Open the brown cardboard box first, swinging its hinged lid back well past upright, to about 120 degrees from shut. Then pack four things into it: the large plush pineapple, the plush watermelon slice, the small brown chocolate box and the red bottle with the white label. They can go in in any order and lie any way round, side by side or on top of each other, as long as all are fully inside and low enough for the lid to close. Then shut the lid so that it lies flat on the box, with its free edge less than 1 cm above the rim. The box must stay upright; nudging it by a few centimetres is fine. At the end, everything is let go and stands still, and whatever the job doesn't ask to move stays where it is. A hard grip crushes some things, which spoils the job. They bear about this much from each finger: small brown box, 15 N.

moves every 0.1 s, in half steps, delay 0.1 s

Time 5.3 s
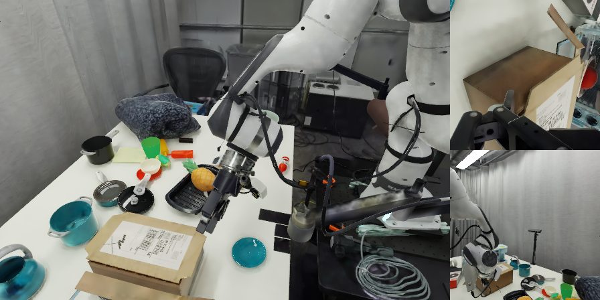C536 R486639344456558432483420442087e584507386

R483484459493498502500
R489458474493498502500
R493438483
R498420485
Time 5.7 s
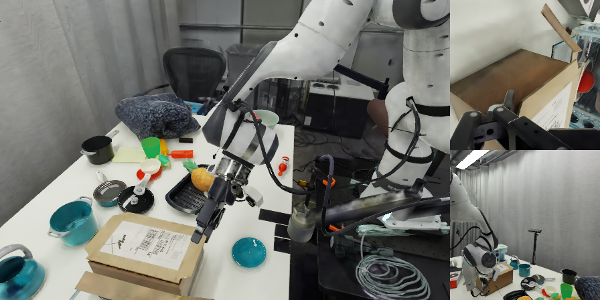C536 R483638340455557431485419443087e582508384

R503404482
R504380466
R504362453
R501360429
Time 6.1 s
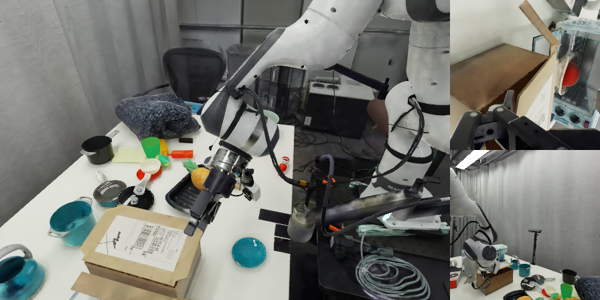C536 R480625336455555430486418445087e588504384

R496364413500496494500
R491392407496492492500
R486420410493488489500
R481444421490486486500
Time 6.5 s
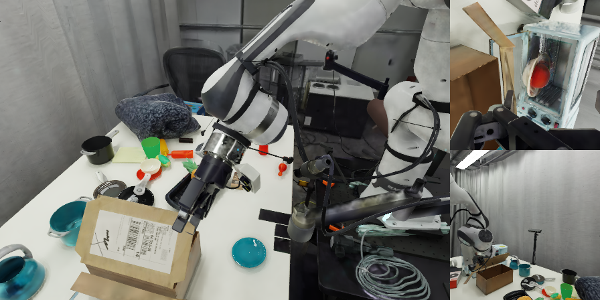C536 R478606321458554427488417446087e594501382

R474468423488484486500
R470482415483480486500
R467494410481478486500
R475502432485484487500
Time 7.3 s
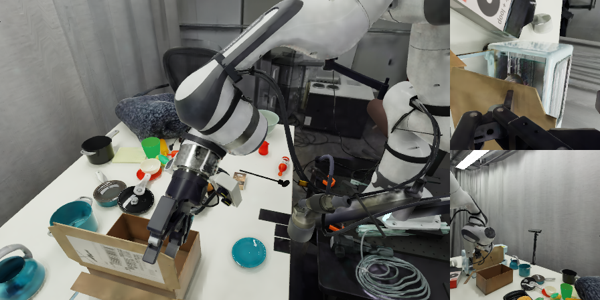C536 R471605304470548418489413453087e584507379

R494502465492488491500
R497500470492490491500
R500498473494490492500
R502498473495490490500
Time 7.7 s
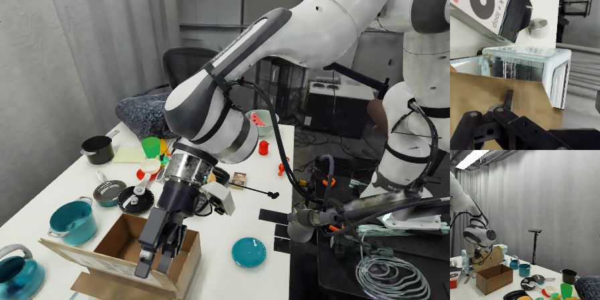C536 R469607299473547416490412454087e580510378

R504500474495490490500
R504500474495492490500
R503500476495492490500
R504498480494492492500
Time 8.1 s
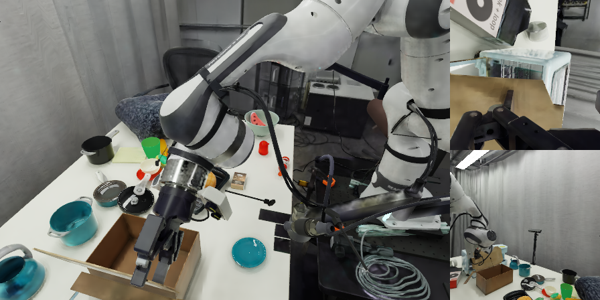C536 R468608297475546415490411455087e578512377

R506494487496492492500
R507492492496494492500
R509490492496494492500
R511488493496494492500
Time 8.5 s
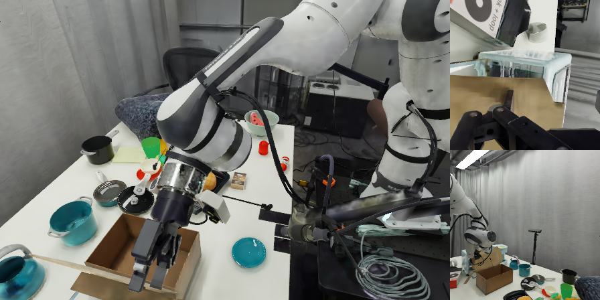C536 R468608296476546415490411455087e577513377

R511488493496494492500
R508490496496496492500
R504494499
R501496503
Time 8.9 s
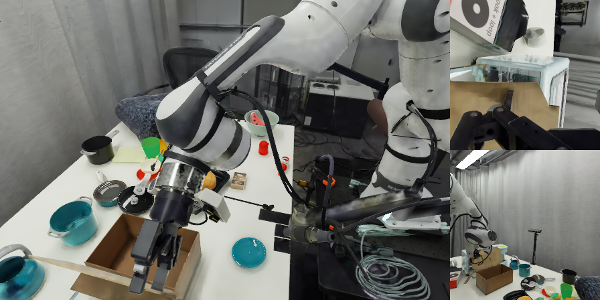C536 R469607295479546414488411456087e577513377

R501498504
hold
hold
hold
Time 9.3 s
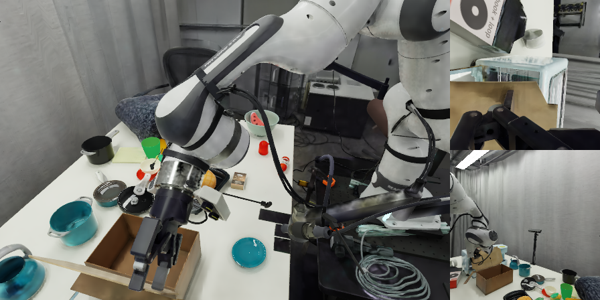C536 R469607296479545413487411457087e577513378

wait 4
R505492518
R509482538
R518476564504500501500
R528470586506500500500
R539466596509500499500
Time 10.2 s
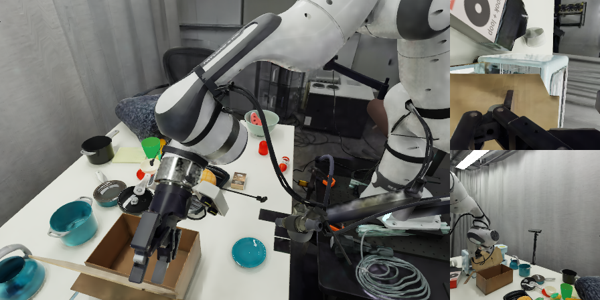C536 R468606303480546414488411455087e579511380

R548474601513498498500
R555486601518498497500
R558496597520498496500
R560504596523498494500
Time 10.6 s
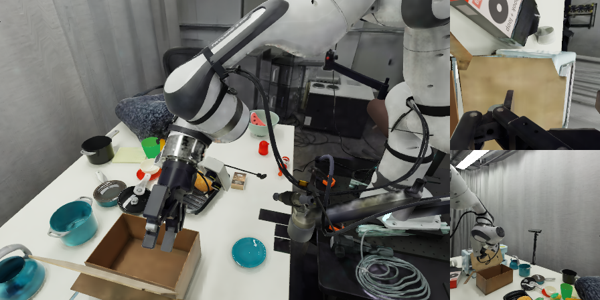C536 R472605317481554418488416448087e584507383

R560510596523500494500
R559512594523500494500
R556512595525500495500
R555512594525500495500
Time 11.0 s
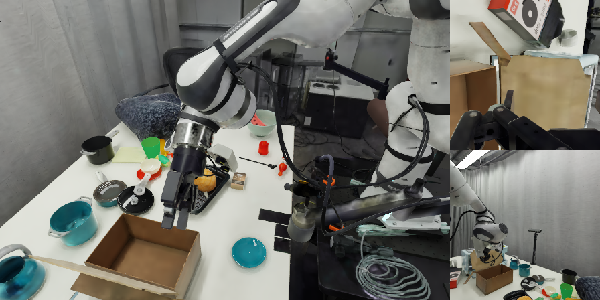C536 R478609331484564425486423437087e588504386

R553512594524500497500
R553512594526500498500
R552514596526500498500
R548512594526500498500
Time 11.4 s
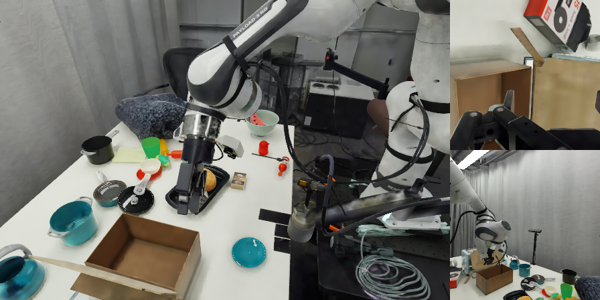C536 R483613343487572432486431429087e591502387

R546512594526502498500
R546514594526502498500
R544514593525502499500
R544514593527502500500
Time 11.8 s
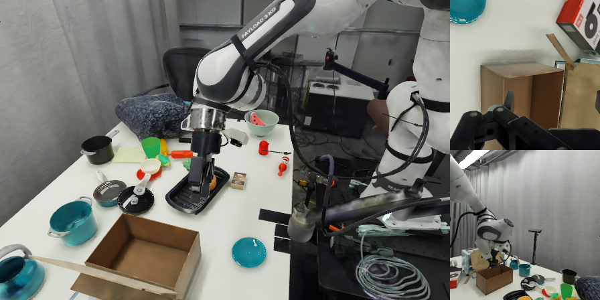C536 R488617357491580441485441421087e594500389

R542514595527502500500
R542512593527502502500
R541512592527502502500
R541514592527502502500
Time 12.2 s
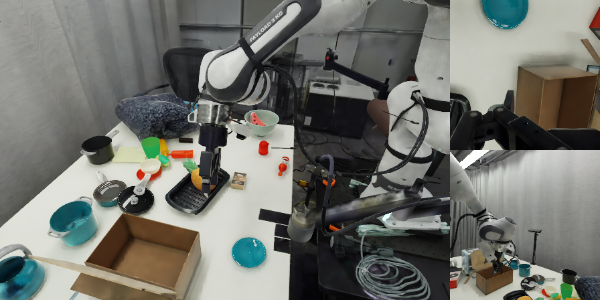C536 R493621371494588452485452414087e597499390

R541514590527502502500
R541514590527500502500
R541512590527500502500
R539512590527500502500
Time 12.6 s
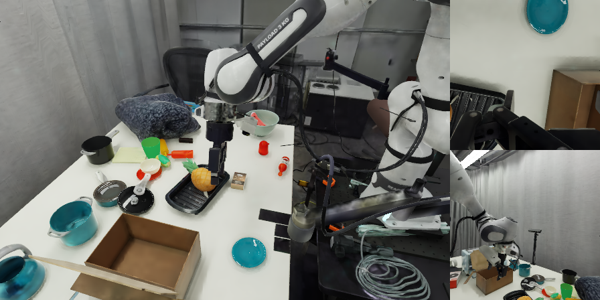C536 R498625384497593464485464408087e598499392

R537512589527500502500
R537512589527500502500
R538512587524500503500
R538512587524500503500
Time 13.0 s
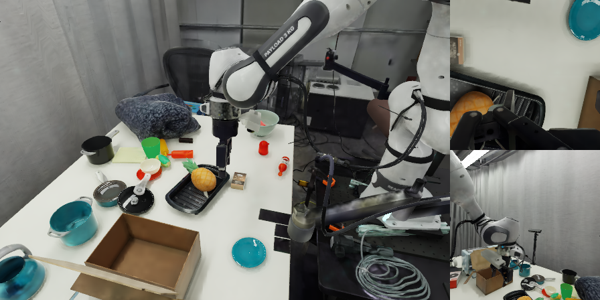C536 R503629400500598479486479403087e600498393

R538514587524500503500
R537514585524500503500
R534522580522500503500
R531532575522500505500
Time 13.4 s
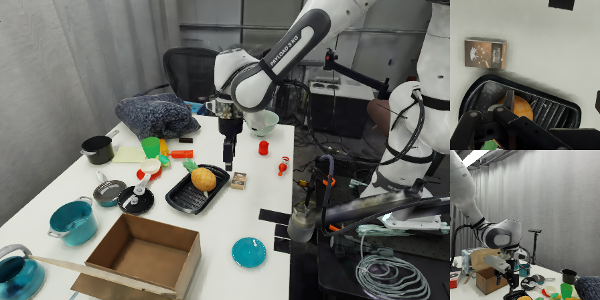C536 R508633412502599489486490401087e600498395

R528540572520500504500
R523556560515500505500
R517564547511500505500
R510564536507500504500
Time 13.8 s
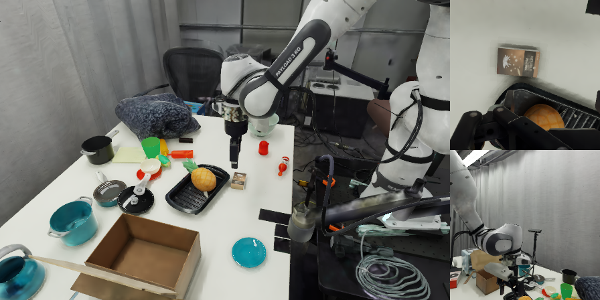C536 R512640422502600497486498401087e598499396

R505556531505498504500
R502544526505496506500
R500534521505496506500
R497526518502496507500
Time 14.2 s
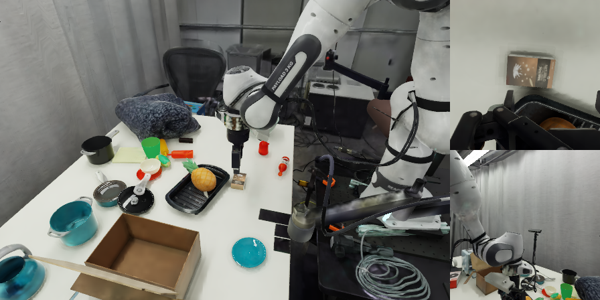C536 R514648425503600499485500401087e593502397

R498520514502496507500
R496518513500494506500
R496518511500496506500
R495518511500496506500
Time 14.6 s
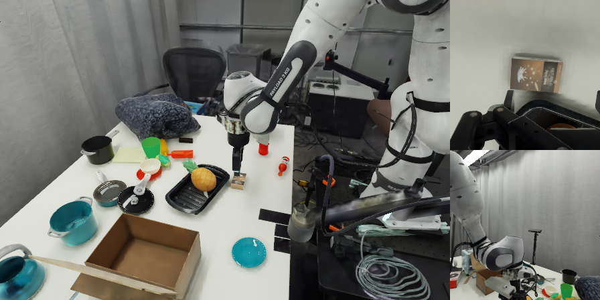C536 R515651426503600500486501401087e590503398

R493518508500496506500
R492512506500496508500
R490506505500496508500
R491500503500496508500
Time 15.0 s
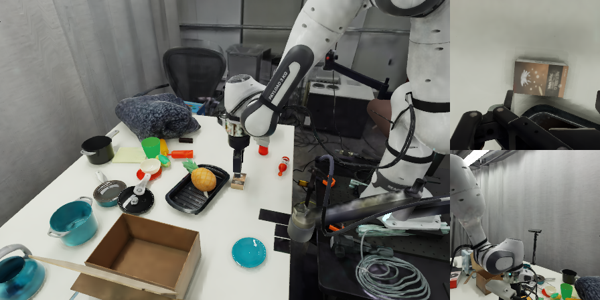C536 R515653427503600501486501401087e588504398

R491498501498498508500
R491498501498498508500
R491498501498498508500
R494498500498498506500
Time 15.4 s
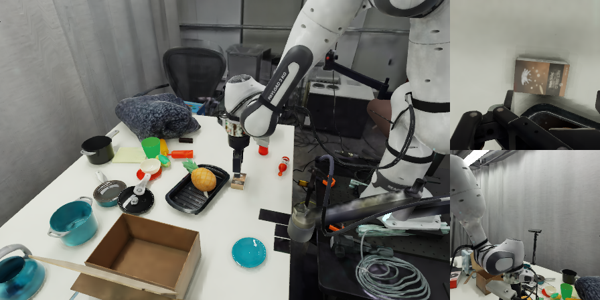C536 R514653428501600500486500401087e588504398

hold
hold
hold
hold
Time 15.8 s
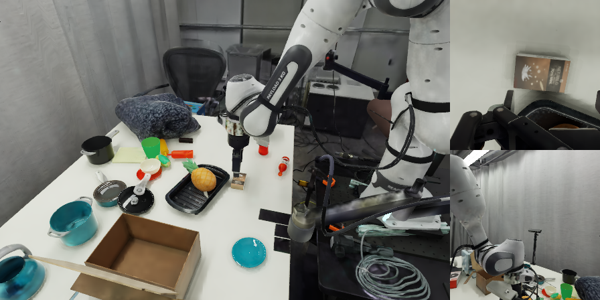C536 R514653428500600500487500401087e588504398

hold
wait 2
R504516508500508500500
R508536515500518500500
R509552518500520500500
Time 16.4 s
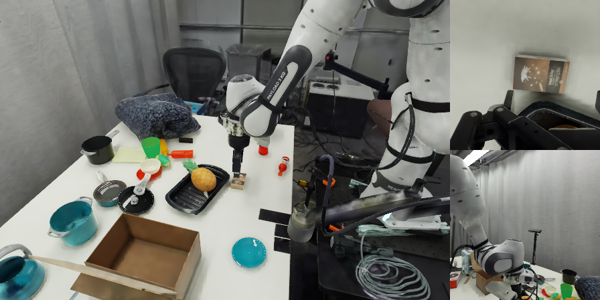C536 R515655429500600499483499401087e587505399

R508562515503518499500
R501548509503512499500
R497530503503508499500
R492514500501506498500
